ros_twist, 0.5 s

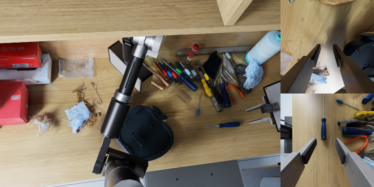R 250 -93 87, 0 41 -91, 100 -1 0, 37. L 411 328 74, -4 -5 -100, -81 -58 6, 25. Camera 103 406 804, 34 -14 -93, -12 -99 11

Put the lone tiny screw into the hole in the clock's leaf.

right_twist: {linear: {x: 0.000, y: 0.000, z: 0.000}, angular: {x: 0.00, y: 0.00, z: 0.00}}
right_gripper: {position: 0.036}
left_twist: {linear: {x: 0.117, y: -0.027, z: -0.037}, angular: {x: 0.08, y: -0.21, z: -1.06}}
left_gripper: {position: 0.024}
